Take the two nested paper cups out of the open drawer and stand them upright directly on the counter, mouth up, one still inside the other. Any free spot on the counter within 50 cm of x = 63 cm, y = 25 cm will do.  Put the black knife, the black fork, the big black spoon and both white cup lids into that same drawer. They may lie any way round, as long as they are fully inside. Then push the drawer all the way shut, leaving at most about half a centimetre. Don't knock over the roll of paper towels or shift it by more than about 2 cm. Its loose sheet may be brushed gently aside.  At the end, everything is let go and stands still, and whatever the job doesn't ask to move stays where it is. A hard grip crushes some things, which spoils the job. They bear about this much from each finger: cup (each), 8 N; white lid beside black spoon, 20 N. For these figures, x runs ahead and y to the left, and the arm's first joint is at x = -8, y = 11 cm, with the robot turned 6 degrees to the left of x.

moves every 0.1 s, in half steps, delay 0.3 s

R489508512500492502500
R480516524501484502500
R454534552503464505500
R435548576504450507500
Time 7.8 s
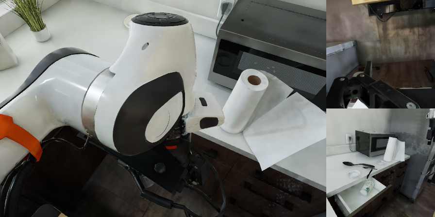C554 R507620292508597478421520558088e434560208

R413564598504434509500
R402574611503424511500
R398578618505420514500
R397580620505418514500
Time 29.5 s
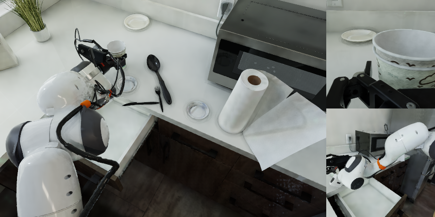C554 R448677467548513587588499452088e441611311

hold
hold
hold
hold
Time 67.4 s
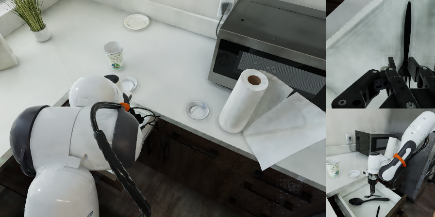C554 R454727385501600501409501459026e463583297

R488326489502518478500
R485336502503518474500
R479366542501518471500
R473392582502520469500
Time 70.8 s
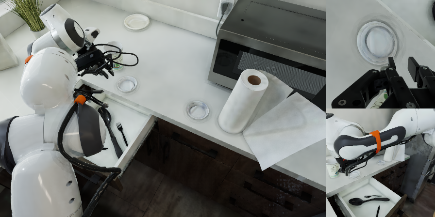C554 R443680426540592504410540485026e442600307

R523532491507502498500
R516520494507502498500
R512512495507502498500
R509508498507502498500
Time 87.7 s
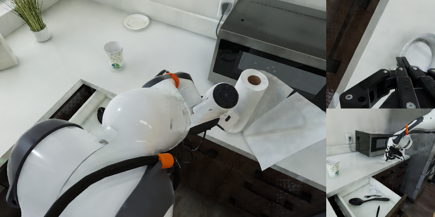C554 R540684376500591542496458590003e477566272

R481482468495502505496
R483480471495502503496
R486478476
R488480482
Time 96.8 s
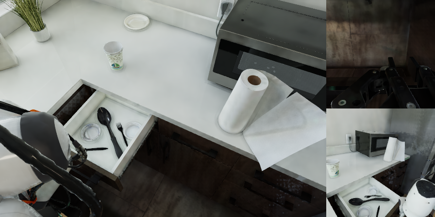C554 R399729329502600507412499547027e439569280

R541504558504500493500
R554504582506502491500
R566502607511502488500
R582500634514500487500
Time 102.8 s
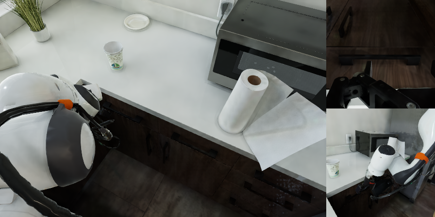C554 R432701392518592534411500546088e447570283

R496502491
hold
R499502506
R498502508
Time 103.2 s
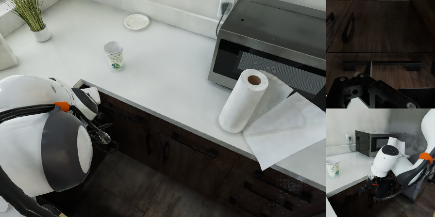C554 R431701387518593533412500547088e447568281

R498502508
R498502508
R500502506
R500502506
R500504506
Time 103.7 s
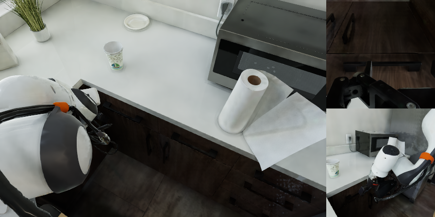C554 R431701386518593533412500547088e447568281

R501504504
R501504504
R501504504
R501504504
R501504504
R501502504
R501502504
R501500504
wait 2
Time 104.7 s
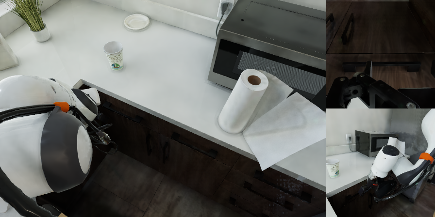C554 R431702387517593533412500547088e447568281

hold
hold
hold
hold
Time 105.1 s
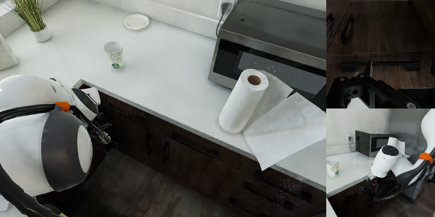C554 R431702387517593533412500547088e447569281

done
